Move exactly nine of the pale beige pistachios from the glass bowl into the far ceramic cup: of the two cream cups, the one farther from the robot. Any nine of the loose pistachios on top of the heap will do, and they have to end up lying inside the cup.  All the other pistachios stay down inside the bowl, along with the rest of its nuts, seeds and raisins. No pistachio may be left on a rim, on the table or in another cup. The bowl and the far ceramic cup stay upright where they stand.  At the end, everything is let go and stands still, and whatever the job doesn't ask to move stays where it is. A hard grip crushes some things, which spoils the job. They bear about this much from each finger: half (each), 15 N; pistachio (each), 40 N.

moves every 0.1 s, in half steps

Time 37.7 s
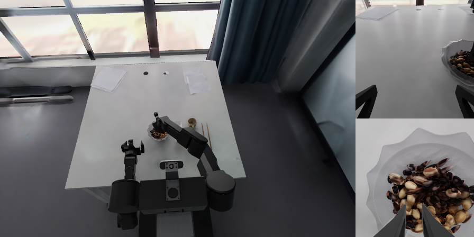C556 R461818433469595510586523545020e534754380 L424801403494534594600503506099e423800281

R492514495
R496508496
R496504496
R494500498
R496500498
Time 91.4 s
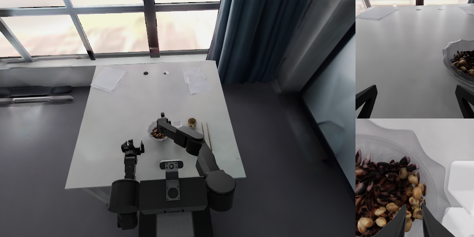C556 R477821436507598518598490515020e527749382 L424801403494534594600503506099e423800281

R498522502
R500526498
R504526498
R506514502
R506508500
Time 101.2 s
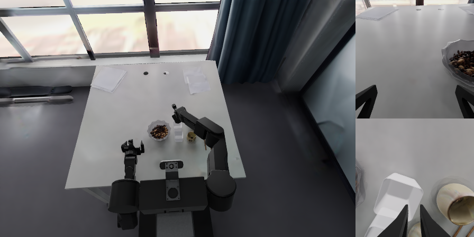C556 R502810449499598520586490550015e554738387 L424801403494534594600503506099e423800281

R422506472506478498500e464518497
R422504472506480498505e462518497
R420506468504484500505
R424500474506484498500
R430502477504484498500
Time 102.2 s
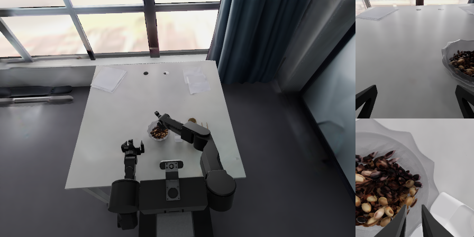C556 R476815441498596526574484565019e536742386 L424801403494534594600503506099e423800281

R494514502
R503516508
R506518506
R502518504
R502516504
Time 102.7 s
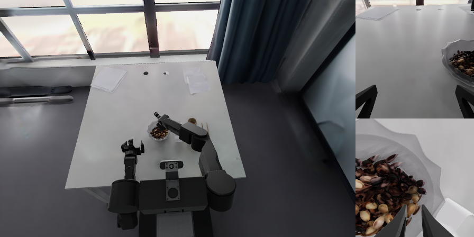C556 R475819443498596527574484566019e533743385 L424801403494534594600503506099e423800281

R502516504
R504514502
R504508502
R502502502
hold
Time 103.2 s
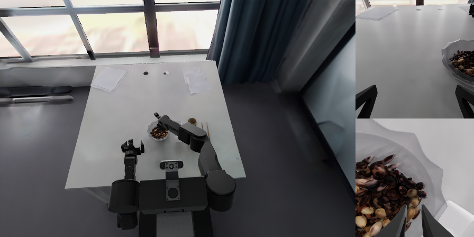C556 R475821443498596526574484565019e531744384 L424801403494534594600503506099e423800281

hold
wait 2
R502512502
R502524504
R506530504
R506528502
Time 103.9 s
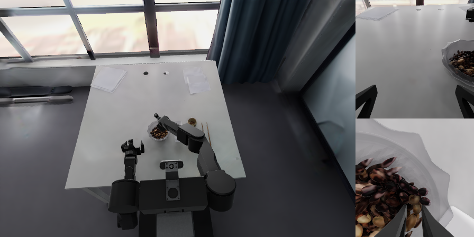C556 R474824444497596527573483566019e528745384 L424801403494534594600503506099e423800281

R508514505
R506506502
R504502502500500500495
R500500500500498500495
R502500500500500500493
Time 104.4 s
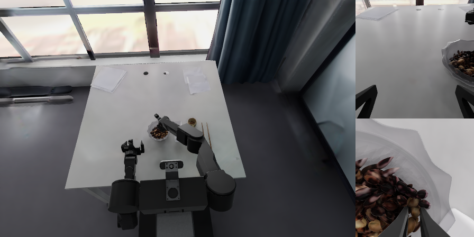C556 R475826444498596527573483566014e527745383 L424801403494534594600503506099e423800281

R502500500500500500494
hold
hold
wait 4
R504488504
R505476508
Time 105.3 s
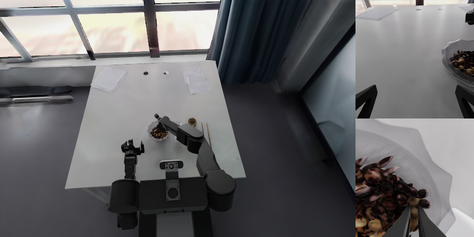C556 R475826444498597526573483566010e528745383 L424801403494534594600503506099e423800281

R507444511
R509416513
R501426520506498504500
R489454517506498506500
R488480505
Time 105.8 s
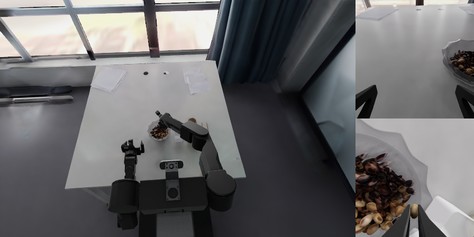C556 R478817445500596527573482566010e534742386 L424801403494534594600503506099e423800281

R488486501
R490486503
R490486503
R492488503
R494488504
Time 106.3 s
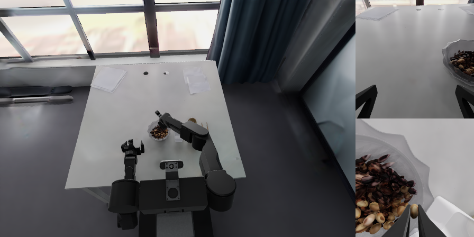C556 R477816445499596526573483566010e534742386 L424801403494534594600503506099e423800281

R496490504
R498492504
hold
hold
hold
R522490504498504500500
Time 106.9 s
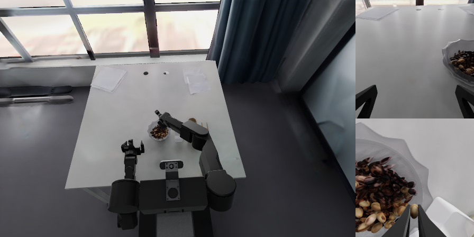C556 R477815445498596526573483566010e535741386 L424801403494534594600503506099e423800281

R544482507498508500500
R565478517498510502500
R579480520496514504500
R575484518494516504500
R569486513494516504500
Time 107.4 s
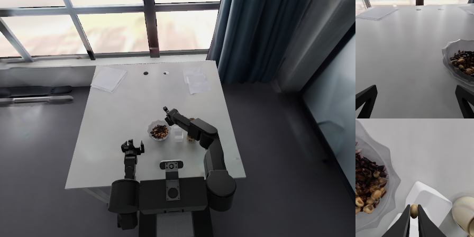C556 R492811448499598522581488558010e547739387 L424801403494534594600503506099e423800281

R567490513496518504500
R571494513494518504500
R575496514492518503500
R575496516494520504500
R577496516494520504500
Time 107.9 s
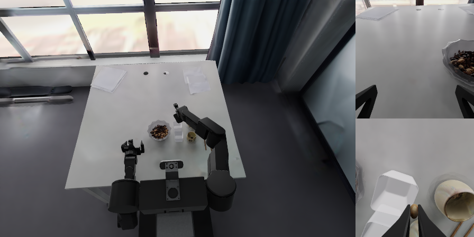C556 R507809450497599516589495545010e558739386 L424801403494534594600503506099e423800281

R579496516494518504500
R579496516496518502500
R575498516496516502500
R553500510496510500500
R547506511498508498500
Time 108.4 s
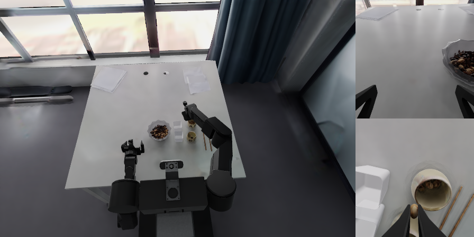C556 R520808452496599513593499537010e566738385 L424801403494534594600503506099e423800281

R543512511498506500500
R547514511498508500500
R545514509498510498500
R534518504498506498500
R522522504
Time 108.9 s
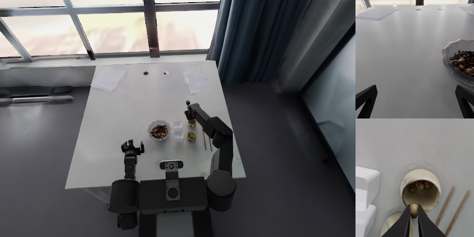C556 R525809454496599512594500535010e567738385 L424801403494534594600503506099e423800281

R520526501
R516530499
R510530497
R506532494
R507530492
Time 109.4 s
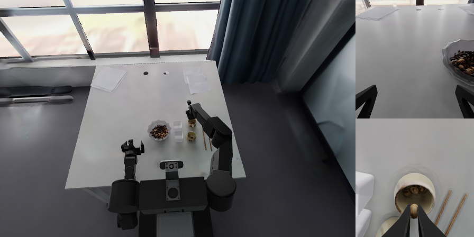C556 R527811456496599514594499534010e566738385 L424801403494534594600503506099e423800281

R509528489
R507526488
R507524488
R507524488
R507524488
R505520490
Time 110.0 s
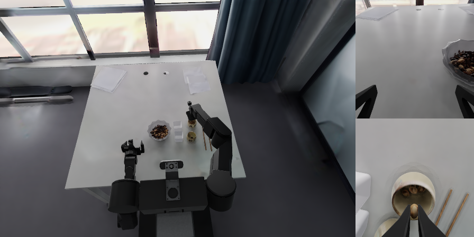C556 R528813456496599512594499533010e565739385 L424801403494534594600503506099e423800281

R500510494
R500504498
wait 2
R498514500
R496526502
R498534500
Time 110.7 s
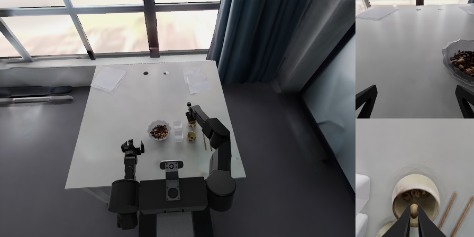C556 R526816456495599512594500534010e563740385 L424801403494534594600503506099e423800281

R504536500
R510530503
R512526503
R508514501500502498506
R508506499500502498506
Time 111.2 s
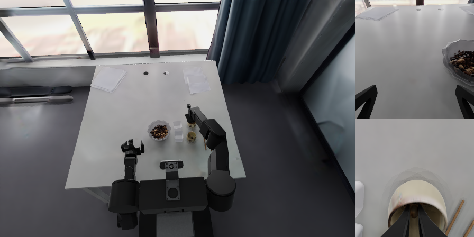C556 R526822456495599512594500533012e558742385 L424801403494534594600503506099e423800281

R506502500
R506500500
R506500500
R504500500
R508494507
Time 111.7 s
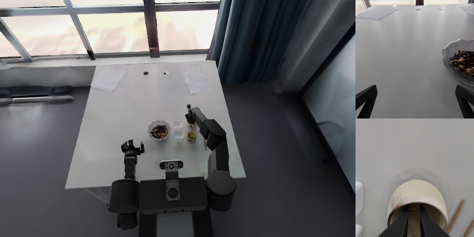C556 R526822456495599512594501533014e559742385 L424801403494534594600503506099e423800281

R509488511
R511468511
R505448510
R497424512
R495410516
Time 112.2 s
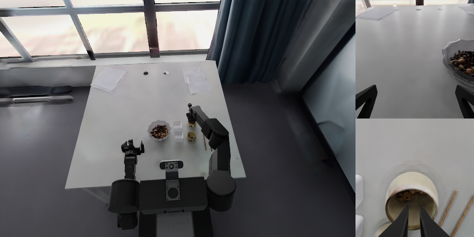C556 R529816455498600510595499531014e562740385 L424801403494534594600503506099e423800281

R468426504506498504500
R443448490506500506500
R423470478503498508500
R420482474501498508500
R418492470499498508500
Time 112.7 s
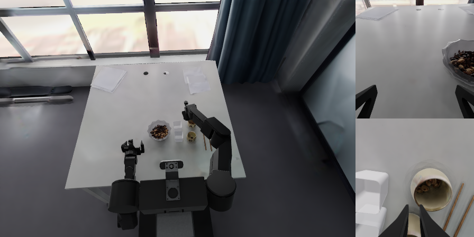C556 R518809452497599512596500528014e564739385 L424801403494534594600503506099e423800281

R414500466499498510500
R416500464499498510505
R420498466499500508505
R420496468501500508500
R418496468501500510500
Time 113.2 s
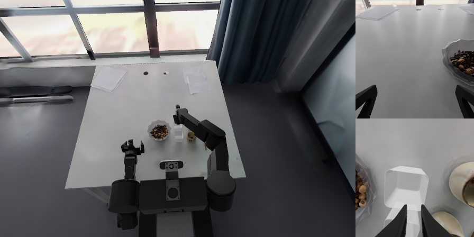C556 R501810444492599512597504525018e557743385 L424801403494534594600503506099e423800281

R422498466499500510500
R424498466499500510500
R424496468501502508500
R422496466501502508500
R420496466499500510500
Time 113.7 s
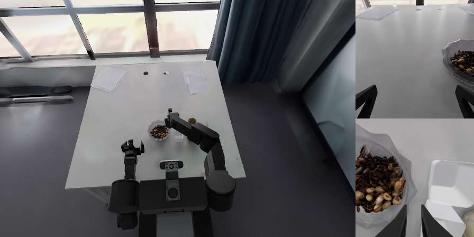C556 R485811436488599512597509522018e549747384 L424801403494534594600503506099e423800281

R422496466499500510500
R426496469501502508500
R426496467501502508500
R426498467500500506500
R432498471500500506500
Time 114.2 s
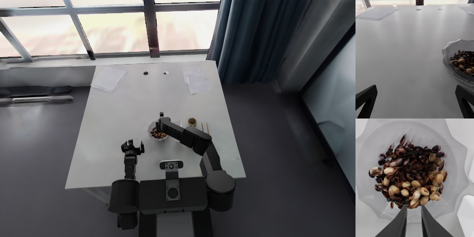C556 R469812428483598513597514520018e539751382 L424801403494534594600503506099e423800281

R455498483
R475512492
R484522501
R480522497498504502500
R478512494
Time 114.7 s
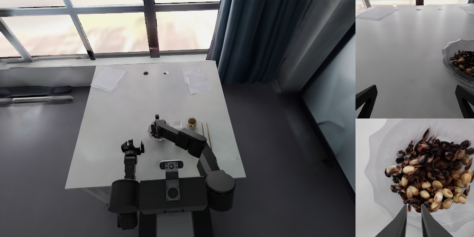C556 R461815426482597513597515520018e532753381 L424801403494534594600503506099e423800281

R488512499
R496514506
R498516502
R494514502
R492514501
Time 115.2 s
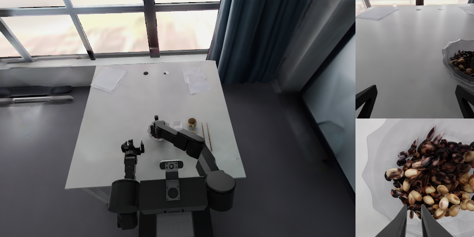C556 R460819426482597514597515520018e529754380 L424801403494534594600503506099e423800281

R492514501
R496510500
R498504500
hold
hold
R496498500
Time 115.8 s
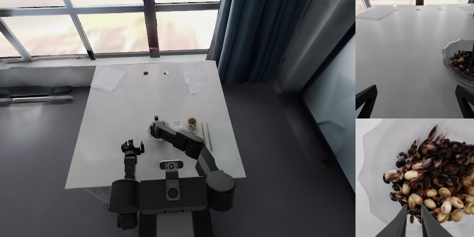C556 R460820427482597513597515520018e528754379 L424801403494534594600503506099e423800281

R496498500
hold
hold
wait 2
R496512500
R494522500
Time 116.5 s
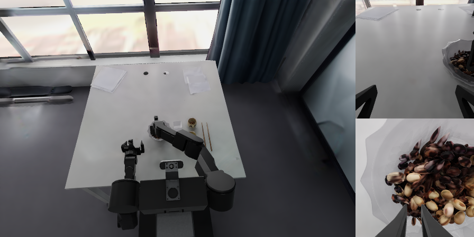C556 R459821427481597514597516520018e527754379 L424801403494534594600503506099e423800281

R496526498
R500524500
R506520500
R512518499
R516516499498504498495
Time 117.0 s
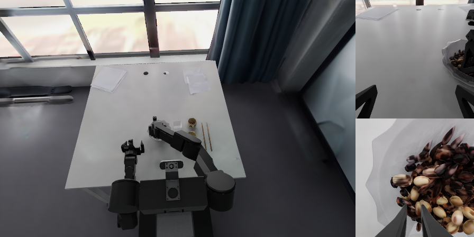C556 R456822427479597514596518520018e524755378 L424801403494534594600503506099e423800281

R518516499498504498495
R516516497498502496493
R516516495496502496495
R516516497
R514514497
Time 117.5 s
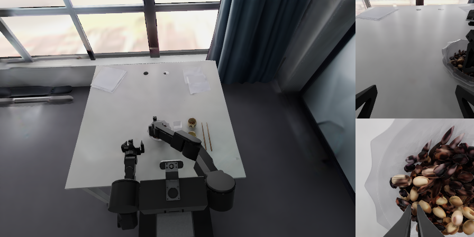C556 R456823427479597514596518519008e524755378 L424801403494534594600503506099e423800281

R514514497
R514514497
R514514497
R514514497
R514502501
R516490505
R519456509
R519422515
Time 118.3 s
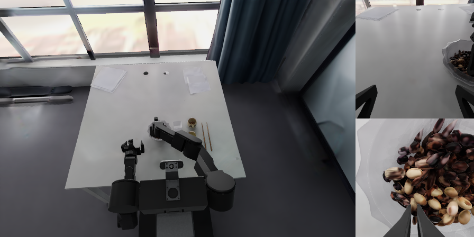C556 R459821425482598509597517516008e526754378 L424801403494534594600503506099e423800281

R508432523508496501500
R494450522512494503500
R491476507506496500500
R494482506506496500500
R497486508506498500500
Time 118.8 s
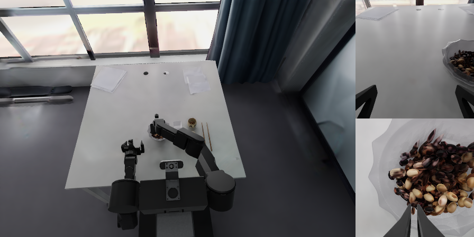C556 R460816427481598511597517517008e529752380 L424801403494534594600503506099e423800281

R498486506
R500488506
R501490508
R503492510
R503494508
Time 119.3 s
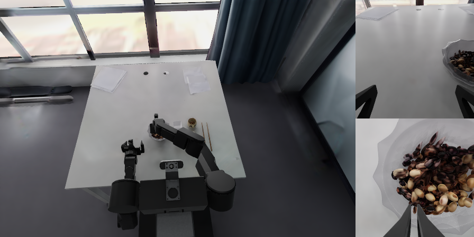C556 R459814427480597512597517518008e529752381 L424801403494534594600503506099e423800281

R502496504
hold
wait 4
R497500508512496499506
R495502514526494498506
R496508504528492496510
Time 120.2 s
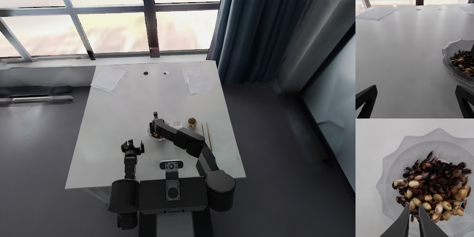C556 R459811432482594527597512522014e530752381 L424801403494534594600503506099e423800281

R494518494526492496508
R495532486522492498512
R495536484522492498508
R499532490524492498505
R497534488524492498500
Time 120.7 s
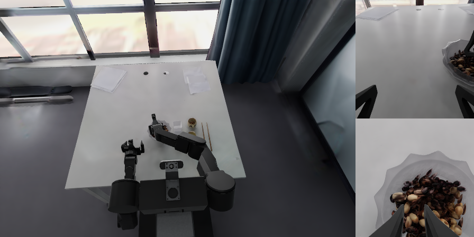C556 R458813435481583552595502531026e531757378 L424801403494534594600503506099e423800281

R497536488512496497500
R497538484
R496530494498500500500
R496532496500500498500
R494536494
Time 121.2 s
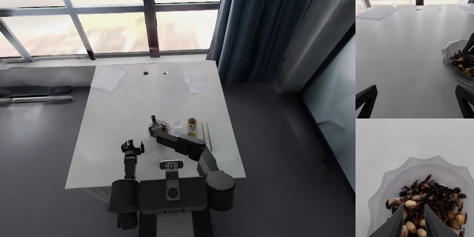C556 R458816437480580557594499533026e531759377 L424801403494534594600503506099e423800281

R495532488
R497528484
R499524484
R497524484
R497524484
R497522484
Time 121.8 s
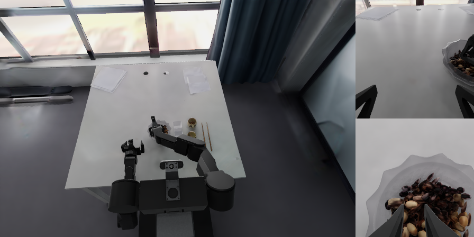C556 R457818436481580557594499533026e530759377 L424801403494534594600503506099e423800281

R497516488
R498508496
R500504498
hold
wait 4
R498506502
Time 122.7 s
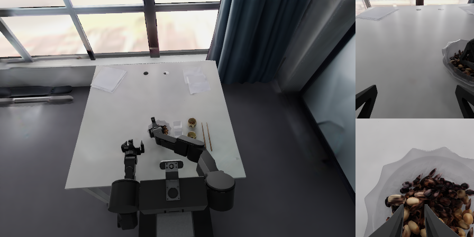C556 R457820435481581556594499533026e529760376 L424801403494534594600503506099e423800281

R496512506
R498516506
R502514504
R503514508
R501514510
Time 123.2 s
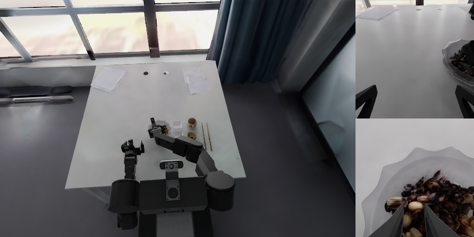C556 R456823436481581556594499534026e527761375 L424801403494534594600503506099e423800281

R501512510
R504506506
R506502502
R506502502
R504502502
R506502502
R506502502
R504502502
R504502502
R504502502
R504502502
R504502502
R504502502500500500495
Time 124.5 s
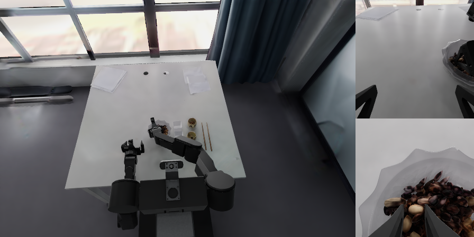C556 R455823437481581556594499533026e526760375 L424801403494534594600503506099e423800281

R502502500500500500495
R502500500500500500492
R502500500500500500492
R504502500500500500492
R502500500500500500493
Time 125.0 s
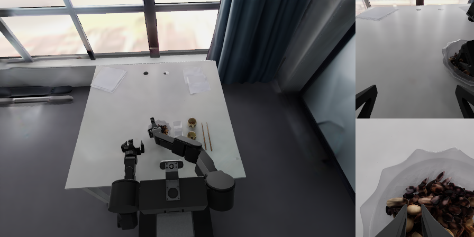C556 R455823437480581556594500534018e526760375 L424801403494534594600503506099e423800281

R502500500500500500495
R502500500500500500495
R502500500500500500506
hold
R504488504
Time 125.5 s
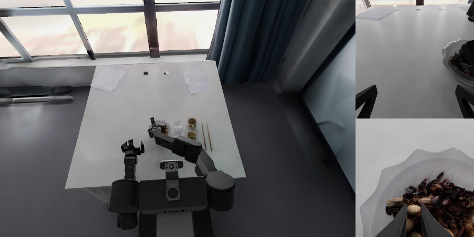C556 R455823437481581556594500533018e527760375 L424801403494534594600503506099e423800281

R505476508
R507444511
R505414512
R491422515510496503500
R473444512512492505500
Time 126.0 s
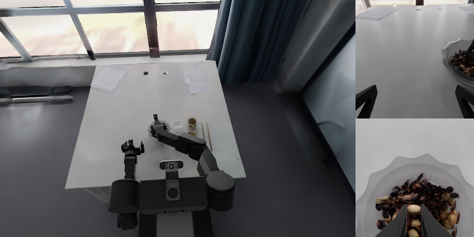C556 R461816438484582554595499530018e532758378 L424801403494534594600503506099e423800281

R470472498506492502500
R476478498504494502500
R476478498506494502500
R476478498506494502500
R480480501504496502500
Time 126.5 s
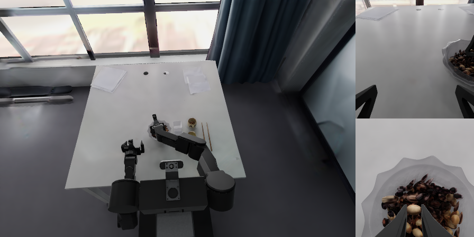C556 R460815438482582555595500531018e532757378 L424801403494534594600503506099e423800281

R484484503
R490488501
R496494502
hold
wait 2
R525494508498500498500
